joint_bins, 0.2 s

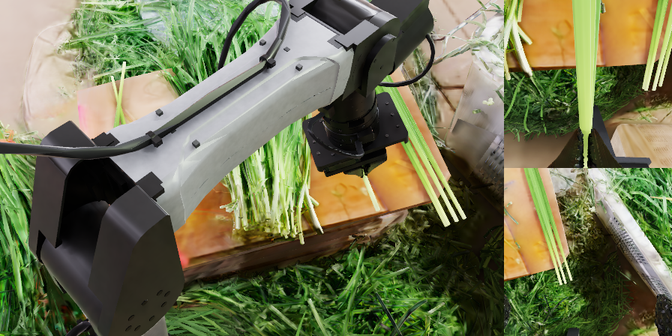R joints -12 76 99 -85 -6 -13, 270 -248 309, 46 2 -89, 3 -100 0, 94. L joints -41 105 94 -73 10 -58, 257 -50 147, -5 -19 -98, 28 -94 17, 5. Camera -7 16 688, 43 12 -89, 5 -99 -10

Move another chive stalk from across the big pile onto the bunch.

128 128 128 128 128 128 255 121 141 144 130 128 117 7
